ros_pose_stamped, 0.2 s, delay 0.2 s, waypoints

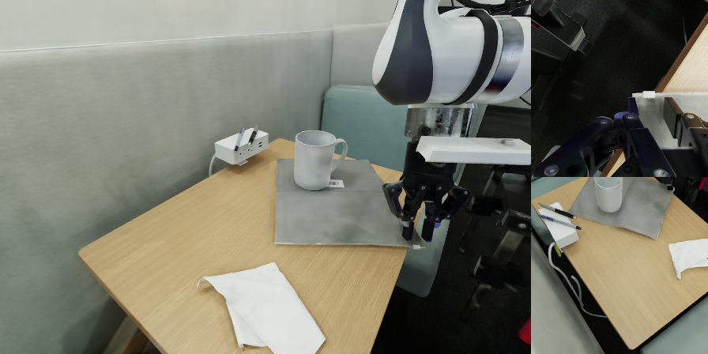R 293 58 25, -14 27 -95, 88 47 0, 30. Camera 350 491 353, 44 -73 -52, -86 -51 0
pose: {position: {x: 0.2926, y: 0.0584, z: 0.0248}, orientation: {x: -0.510, y: -0.846, z: -0.082, w: 0.133}}
gripper: {position: 0.0302}

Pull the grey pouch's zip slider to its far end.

pose: {position: {x: 0.2936, y: 0.0584, z: 0.0157}, orientation: {x: -0.508, y: -0.847, z: -0.080, w: 0.137}}
gripper: {position: 0.0299}
